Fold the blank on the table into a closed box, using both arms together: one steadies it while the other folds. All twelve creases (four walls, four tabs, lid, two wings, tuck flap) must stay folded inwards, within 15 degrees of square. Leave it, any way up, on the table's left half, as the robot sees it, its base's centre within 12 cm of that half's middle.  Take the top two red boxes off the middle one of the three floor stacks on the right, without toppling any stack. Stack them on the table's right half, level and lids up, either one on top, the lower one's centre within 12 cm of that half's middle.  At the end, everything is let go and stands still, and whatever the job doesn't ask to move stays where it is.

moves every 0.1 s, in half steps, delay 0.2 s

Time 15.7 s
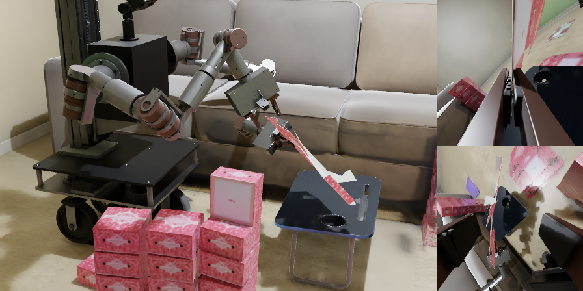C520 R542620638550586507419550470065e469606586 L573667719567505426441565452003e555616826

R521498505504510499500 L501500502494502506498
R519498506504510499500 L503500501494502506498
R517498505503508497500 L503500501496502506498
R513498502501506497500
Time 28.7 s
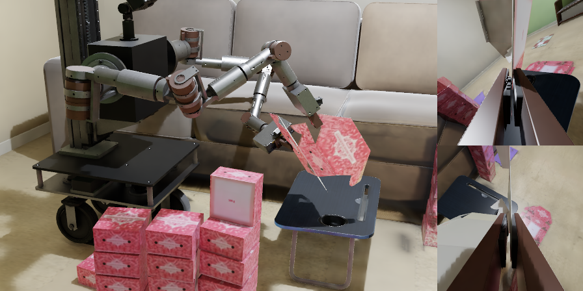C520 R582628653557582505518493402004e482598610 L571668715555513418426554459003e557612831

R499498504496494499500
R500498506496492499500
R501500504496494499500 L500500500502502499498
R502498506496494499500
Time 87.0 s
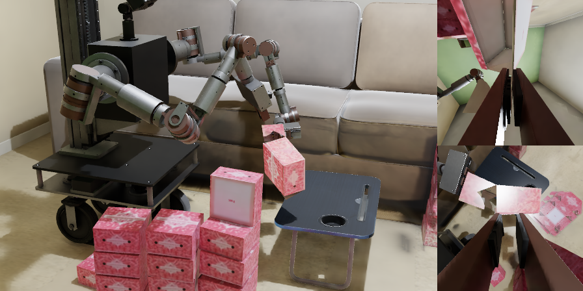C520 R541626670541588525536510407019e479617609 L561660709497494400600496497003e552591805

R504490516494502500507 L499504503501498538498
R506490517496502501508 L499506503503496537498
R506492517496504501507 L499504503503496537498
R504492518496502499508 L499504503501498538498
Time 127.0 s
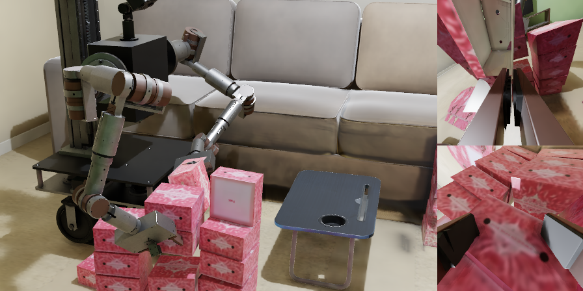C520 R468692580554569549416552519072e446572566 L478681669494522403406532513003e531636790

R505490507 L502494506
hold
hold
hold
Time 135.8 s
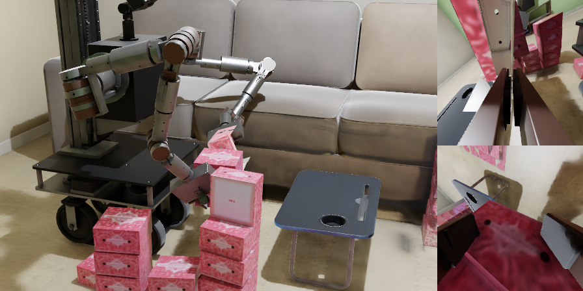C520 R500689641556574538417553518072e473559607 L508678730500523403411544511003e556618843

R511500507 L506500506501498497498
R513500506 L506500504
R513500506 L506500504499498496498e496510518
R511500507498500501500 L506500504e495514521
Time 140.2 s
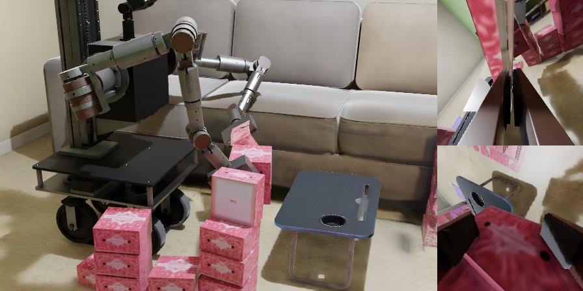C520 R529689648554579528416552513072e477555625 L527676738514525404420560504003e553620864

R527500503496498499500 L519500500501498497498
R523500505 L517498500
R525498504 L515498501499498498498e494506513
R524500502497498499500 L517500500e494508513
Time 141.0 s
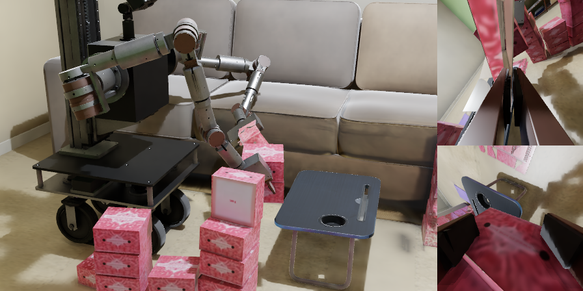C520 R540689649553580526416553510072e478556628 L535676738518525405423564502003e552619866

R511500502 L509500501
R510500503 L508498499502498499498
R511500502 L508500499e494508508
R511500502498498501500 L508500499e493512511
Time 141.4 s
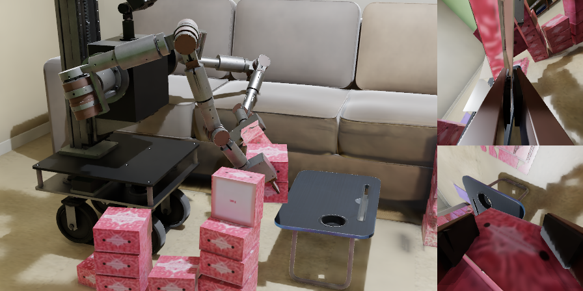C520 R543689649554580526416553509072e478556628 L537676738519525405423564501003e552619867

R510500503 L509500501499498498498
R510498503 L506498500
R510500503 L504500501
R507500502497500499500 L506500500
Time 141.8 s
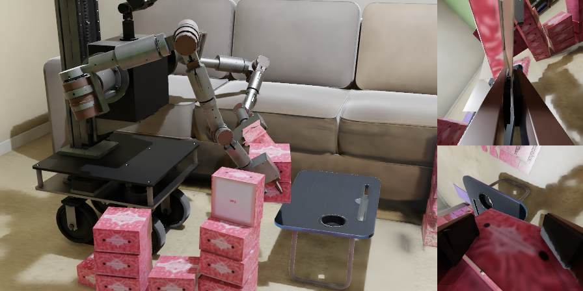C520 R546689649553581525415553509072e478557628 L538676738520525405424565501003e551620868

R505500502 L506500500
R505500502 L504500501
R507500502 L504498501
R506500500 L504500501499498498498
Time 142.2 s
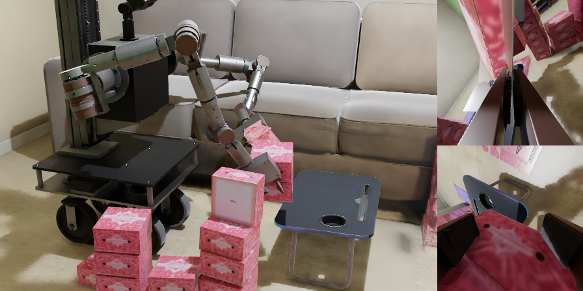C520 R546689650553581525416553508072e479557629 L540676738521525405424565500003e551620868

R504500501 Le494510506
R504500501 L502500499e494510508
R504500499 L504500501
R504500499 L504500501
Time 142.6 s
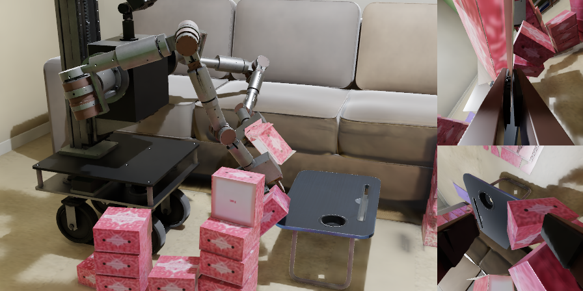C520 R548689650553581525416553507072e479558629 L540675737521524405425566500003e551620869

R504500501498498501500
R504500501 L503500501
R506500500 L504500501
R506500500 L504500499
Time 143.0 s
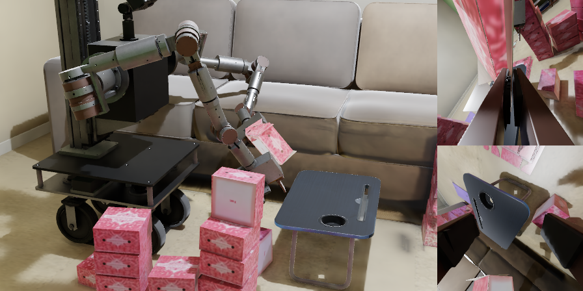C520 R548689650553581525415553506072e479558629 L541675737522524405425566500003e551621869

L504500499502498499498
Le496508506
Le494508508
hold
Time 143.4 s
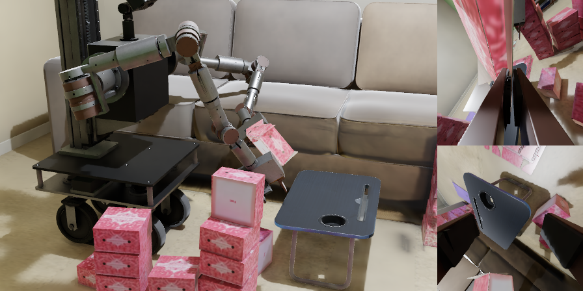C520 R549689650553581525415553506072e479558629 L542675737522524406425566499003e551621869

hold
hold
hold
hold
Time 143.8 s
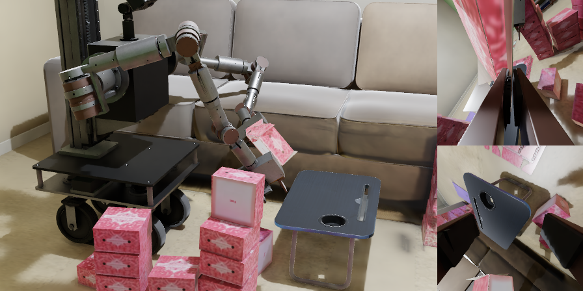C520 R549689650553581525415553506072e479558628 L541675737522525406425566500003e550621870

R500488500503500503486 L501498497501502497498
R499476503505500507486 L504496494502502495498
R501472502506502506495 L506494492504502492498
R501470504508500504500 L505494490504504492498
R501470502506500504500 L505494490504502492498
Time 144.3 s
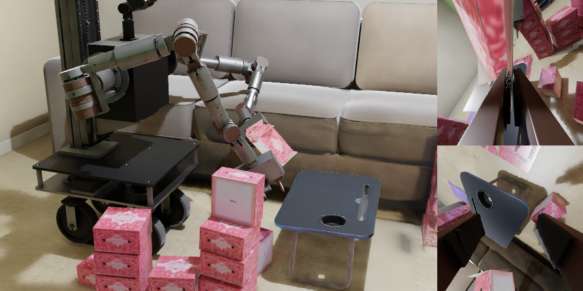C520 R548686651549583527413549507059e477557623 L543675736523526406427569501003e551621869

R501470502506502506500 L505496490504502492498
R501470502506500506500 L503496490504502494498
R501480502 L502496493
R501482502505500502486 L504496492503502497498e498502501
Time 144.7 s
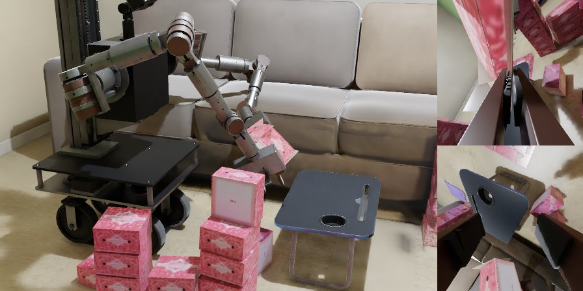C520 R548680651545584531411544510058e474555615 L544674734522528407431572505003e552619867

R499476503506500506486 L504496492504504494498e500500500
R501470504508500506495 L504494492502502493498
R501470502506500506500 L505494490502502493498
R501470502506500506500 L505496490504502494498
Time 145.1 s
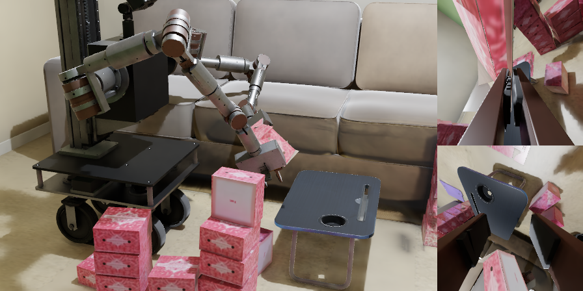C520 R547676652541584535409540511045e471554608 L544673733522529407434575508003e552618866

R499472503506500506500 L506494492504502494498
R500472500506502506500 L506494492504502494498
R503480501 L502496493
R501482502505500502485 L502496493502502495498
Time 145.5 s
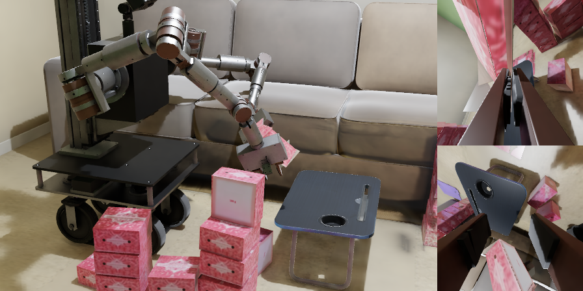C520 R547670652537585538407535513045e468554602 L546672731522531407438577511003e554616864

R499476503506498506485 L504496492504502492498
R499472503506500506495 L505494490504502492498
R499470504506500504500 L505494490504504494498
R499472504506500506500 L505494490504504494498e502496495
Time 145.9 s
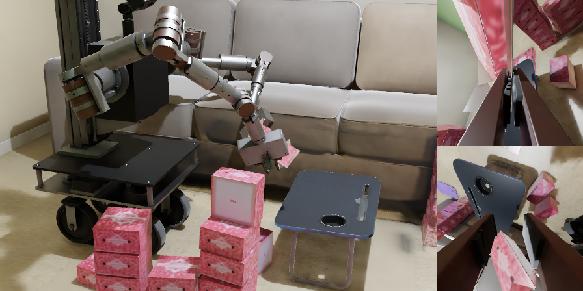C520 R547665653534584542406531514030e466555599 L546671729522532408441580514003e555613862

R501472504508500506500 L505494490504502492498e502498493
R501472504506500506500 L503494490502502493498
R501474508506500506489 L503494490504502492498
R503474514509500507489e499512490 L505496490506502494498
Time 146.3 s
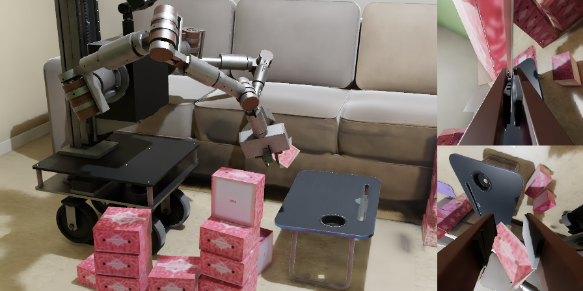C520 R546659654529584546404525515030e465555596 L547670727522534408446582517003e556611859

R503476514509500507500 L504494488504504494498
R505474515508500506500 L505492490504504492498
R504476516507500508500 L507494489504502492498
R503478514507500508500 L505494490504502492498
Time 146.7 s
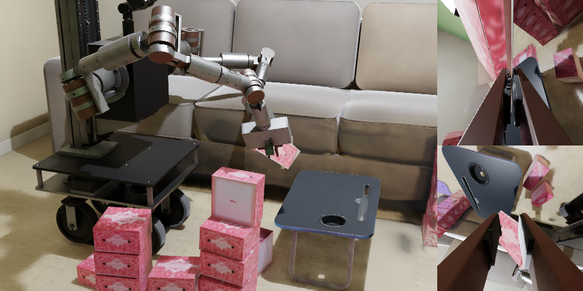C520 R547653657525582551403519516020e464556595 L549669725522536409451584521003e557608856

R504484518506500506493 L503494490504502492498
R506486523506500506493 L505494490504502494498
R505488526509500507500 L505496490504504494498
R507488525509500507500 L503494490504504492498
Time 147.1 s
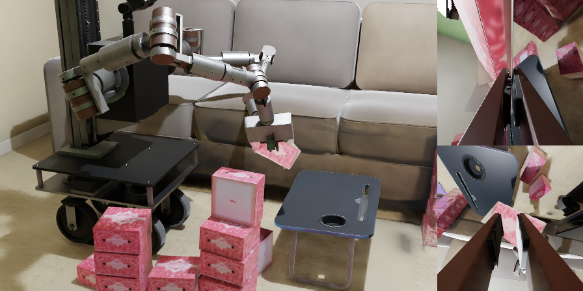C520 R548649660520581555402513517014e466558596 L550668722523537410455586525003e558605853

R506488523507500508500 L503494490504502492498
R505488526507500508500 L505494490504502494498
R504492518506500504500 L502496495
R504494516506500504495 L502496495502502495498
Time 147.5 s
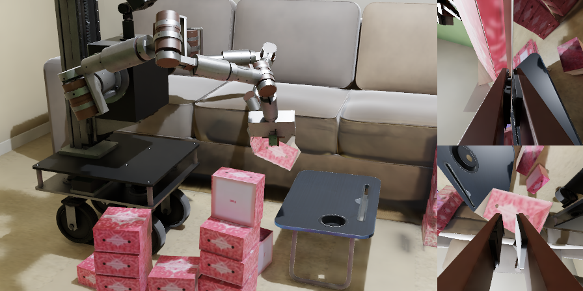C520 R549646666515578560402505518013e469561599 L551666720523539411460587528003e558601850

R506490521506500506495 L504498492504502492498
R507490525507498508500 L503496490502502495498
R505490526507498508500 L503494490502502495498
R505490526506500506500 L505494490504502494498
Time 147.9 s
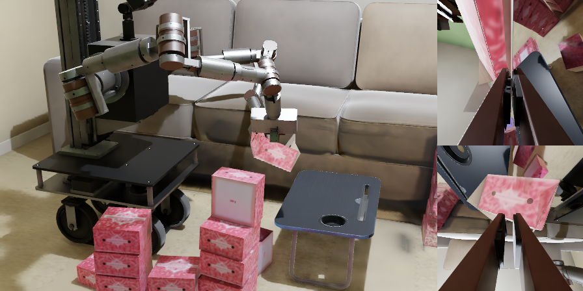C520 R550644670511576564402500518008e471563601 L551666719523540411464588530003e559598847

R506492521506500506500 L504496492504502494498
R505492520506500506500 L504496492502502495498e500496494
R502496512 L501498496e500502500
R501496510503500501493 L501498497501500497498
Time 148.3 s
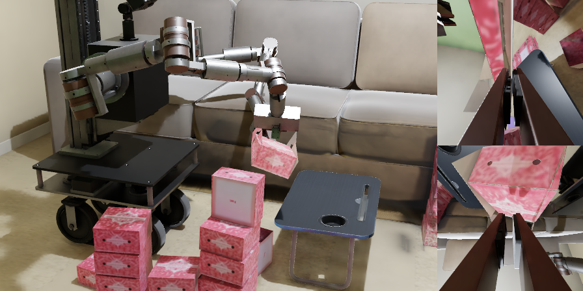C520 R551642674508573568402494517007e474566604 L552665717523542412469589534003e559595845

R503494514503500503493 L501498496502502495498
R504494516504500505500 L500496494
R503496514504500505500 L502496495501500497498
R504496511 L502498495
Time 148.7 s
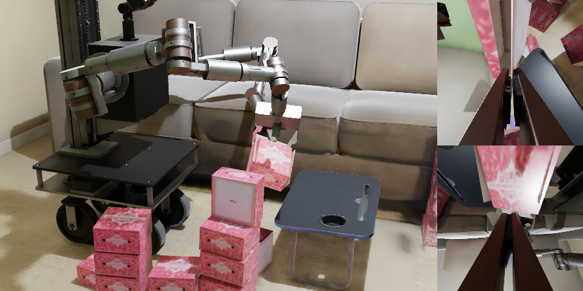C520 R552641677506572570402491517000e475567606 L552664716524542412471589535003e559594843

R503496509503500503500 L501498496501502497498
R501496510
R501498510503500501500 L501498497501502497498
R501496508503500503500
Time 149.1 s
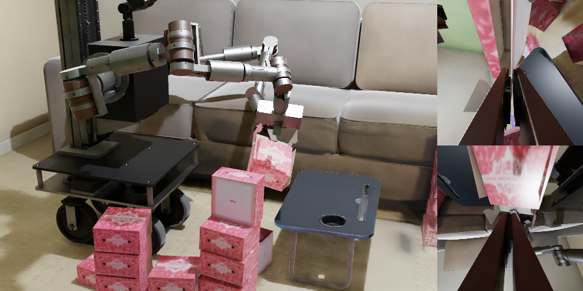C520 R552640679504570571402489517000e476568608 L553664716524542413472589535003e559593842

R502496506 L501498497
R502498506 L501500497501500497498
R500498506503500501500 L501500497
R500498506 L499500498
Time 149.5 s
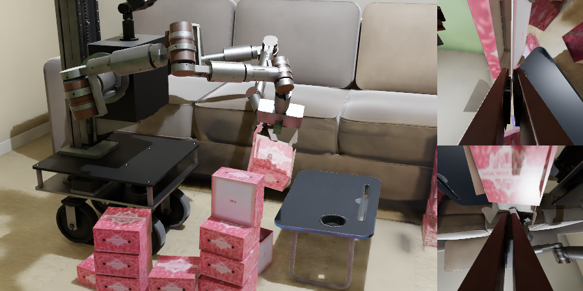C520 R553639681503569572402487517000e477569609 L553664715524543413474589536003e559592842

R502498506 L499498498
R501498504501498502500 L499498498502500499498
R499498504 L501500497
R502498506503500501500 L499500498501502497498
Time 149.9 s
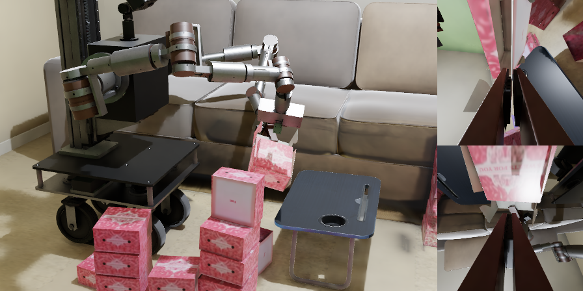C520 R553639682502568573402486516000e478570610 L554663715524543413474589537003e559592841

R502498506 L499500498
R502500506 L501498497
R499498504501500502500
R499498504
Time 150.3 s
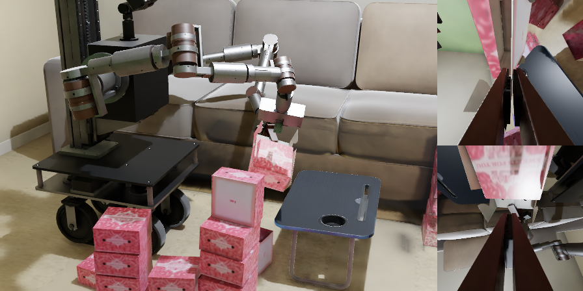C520 R553638683502568574402485516000e478571611 L554663714524543413475589538003e559591840

R502498506 L499500498501500497498
R501498504501500502500
hold
hold
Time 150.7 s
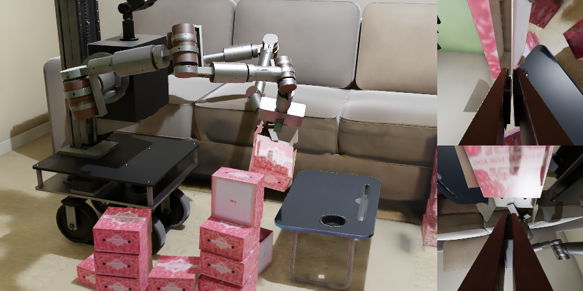C520 R553638683501567574403484516000e479571612 L554663714525543413476589538003e559590839

hold
hold
R499508509
R500514519
R502516523
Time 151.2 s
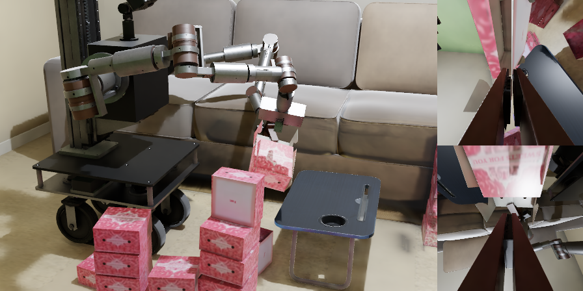C520 R554638684501567574403484517000e479572613 L554663714525543413476589538003e559590839

R499518522
R499518522
R499518522
R497518522502500499500
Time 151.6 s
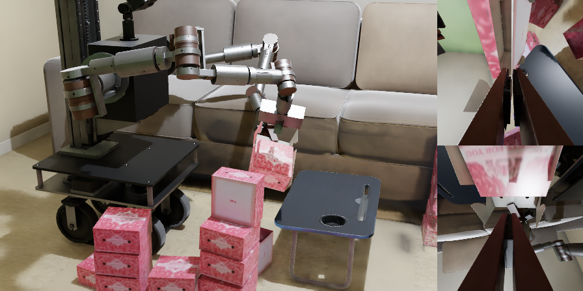C520 R554642689501567574403483516000e480573615 L554663714525543413477589538003e559590839

R499516522
R500510513
R500510513
R499516520
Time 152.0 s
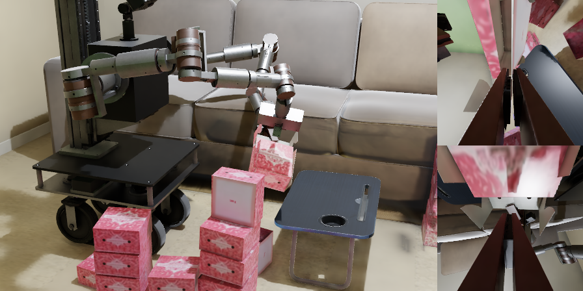C520 R553645693501567575403483516000e481575617 L554663714525543413477589538003e559590839

R499518522
R499518522
R499518522
R499518522
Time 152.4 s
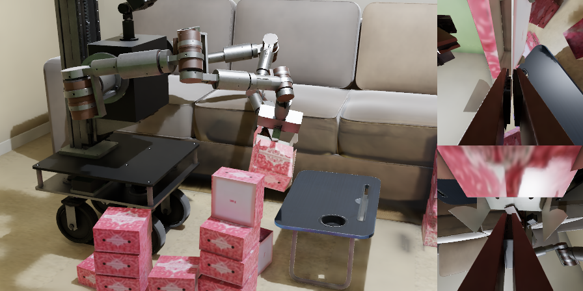C520 R553648698501566575403483516000e482577619 L554663714525543413477589538003e559590839

R498512513
R498514511
R499520515
R498522518
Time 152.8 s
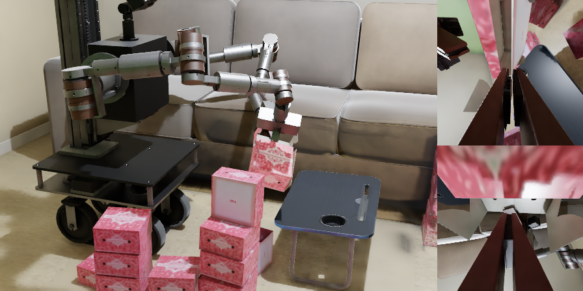C520 R553652701501566575403483516000e483579621 L554663714525543413477589538003e559590839

R498516513
R499510498
R498504484
R500498477
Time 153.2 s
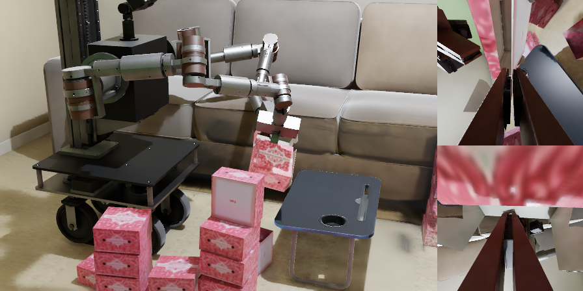C520 R553655704501566575403483516000e483581622 L554663714525543413477589538003e559590839

R503492473
R503494484
R503494484
R502494476
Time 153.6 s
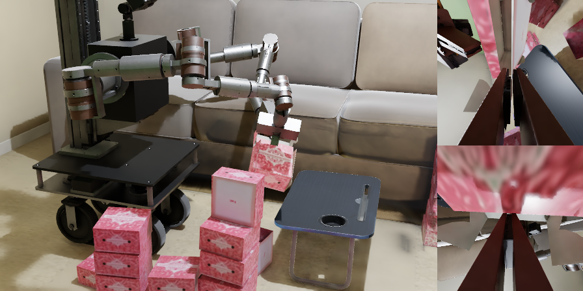C520 R553655699501566575403483516000e483581620 L554663714525543413477589538003e559590839

R500496483
R501498485
R502496482
R501496480
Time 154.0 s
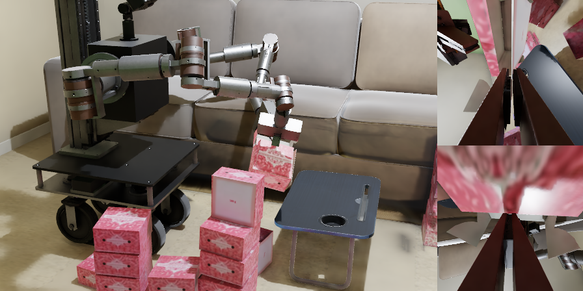C520 R553654695500566575403483516000e482581618 L554663714525543413477589538003e559590839

R501496480
R500498489
hold
R502488499
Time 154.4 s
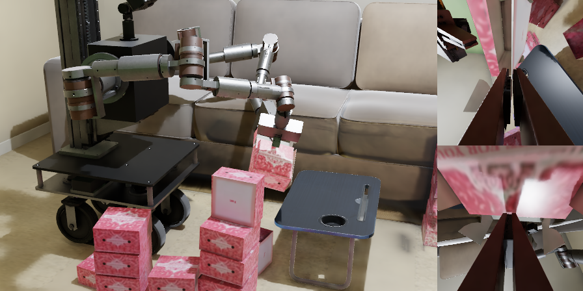C520 R553654691500566575403483516000e482580616 L554663714525543413477589538003e559590839

R504478499
R503462480
R502450459
R505446447
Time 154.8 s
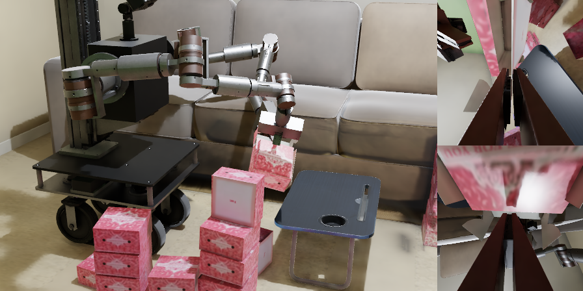C520 R553650690500567575403483515000e481578615 L554663714525543413477589538003e559590839

R503446444
R502468470
R500492494
R500500500
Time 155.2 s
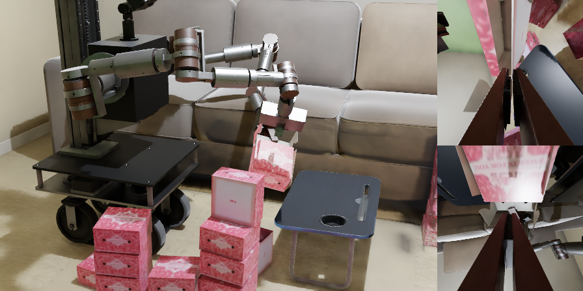C520 R555639679502567574403484517000e479574612 L554663714525543413477589538003e559590839

hold
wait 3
R500506511496498501500
R499510522492496501500
R499512526491498499500
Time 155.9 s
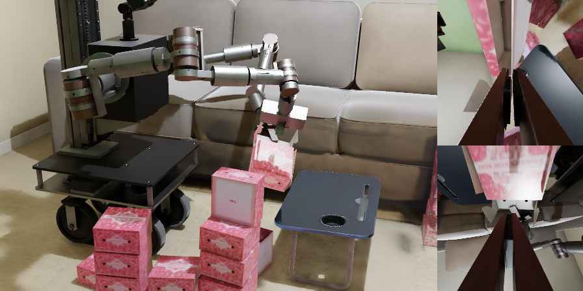C520 R554639680500567574403483516000e479573612 L554663714525543413477589538003e559590839

R498512524491498499500
R498514524490496501500
R499514526490496501500
R499514526491496499500
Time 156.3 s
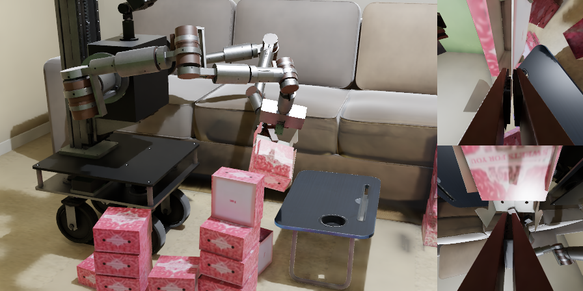C520 R554642686498572570402484515000e481573618 L554663714525543413477589538003e559590839

R499510520494498500500
R499510520492498501500
R499514522491498499500
R498514524491498499500
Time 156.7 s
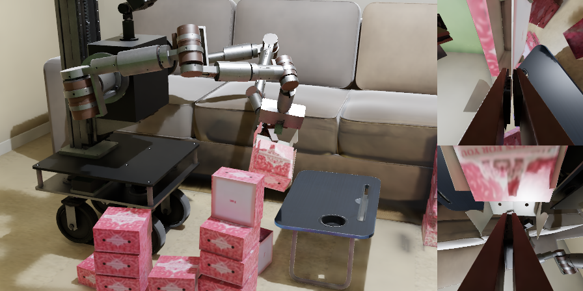C520 R553645691497576565402484514000e482573624 L554663714525543413477589538003e559590839

R498514524492496501500
R499514526492496501500
R499516526492498501500
R498514524492498501500
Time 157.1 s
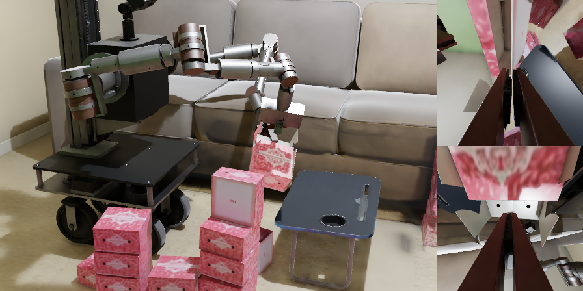C520 R554647696496580560402486513000e483573631 L554663714525543413477589538003e559590839

R499518522494498500500
R498522518
R497524516
R498522513
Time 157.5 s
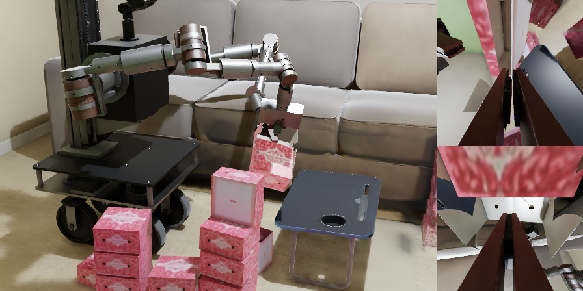C520 R554651700496583556402486513000e484574636 L554663714525543413477589538003e559590839

R498520513498498501500
R499520509
R496522506
R496516499
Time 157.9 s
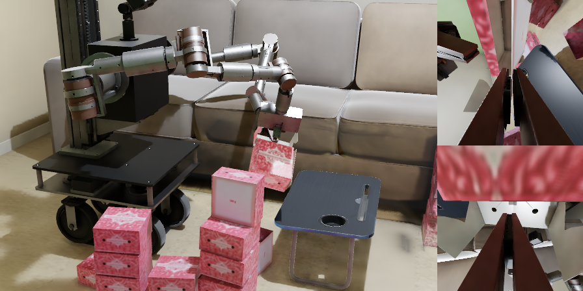C520 R553656703494583555402486512000e485577638 L554663714525543413477589538003e559590839

R498510494
R501498485508502499500
R503490478515504499500e497506444
R504488475515506501500
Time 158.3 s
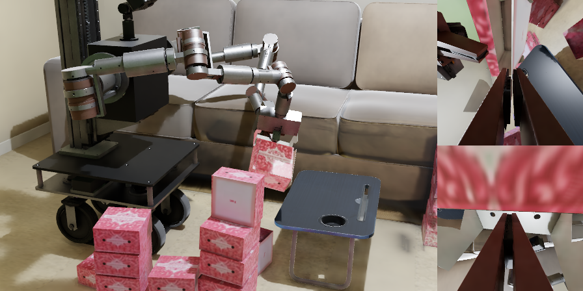C520 R552658702495582557402486512000e485578635 L554663714525543413477589538003e559590839

R504486475517506500500
R502488476516504498500
R502490476515504499500
R503494480511504500500
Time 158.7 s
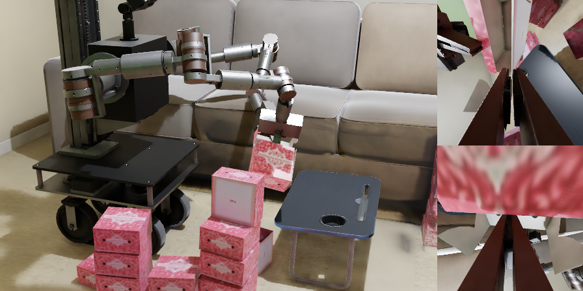C520 R553655696498575566402485514000e484579625 L554663714525543413477589538003e559590839

R502496482511504500500
R502494482511504500500
R503494484509504501500
R501498491
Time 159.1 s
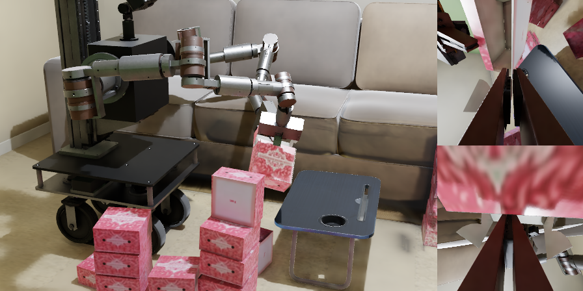C520 R554654692500569572403484515000e483581618 L554663714525543413477589538003e559590839

hold
R502488499
R504474499
R504458475
